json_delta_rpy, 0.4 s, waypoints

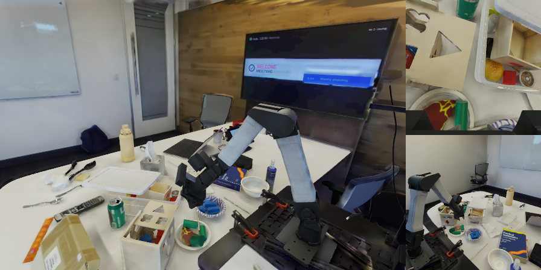R 404 114 132, 55 27 -79, 69 -69 24, 38. Camera -91 567 678, 66 -67 -34, -70 -71 4

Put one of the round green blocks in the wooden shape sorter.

{"arm": {"position": {"x": 1.5, "y": 3.0, "z": -54.8}, "rotation": {"roll": 2.3, "pitch": 1.4, "yaw": 0.6}}}
